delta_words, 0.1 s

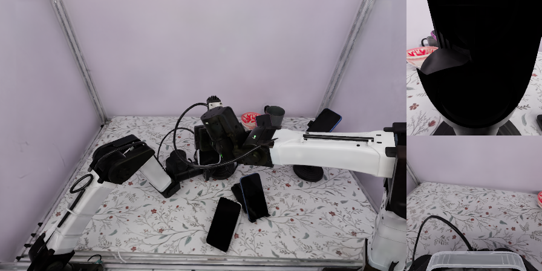R 11 409 511, -27 38 88, 96 8 26, 76. L 60 605 569, 92 0 40, 40 1 -92, 16. Camera 668, -1 64 77, 100 2 0

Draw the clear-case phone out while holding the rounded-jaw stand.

R left 12 down 6 near 11 tipnear 1 cw 11 tipright 1 close 16 L left 2 down 29 near 12 tipnear 2 cw 1 tipleft 1 close 16
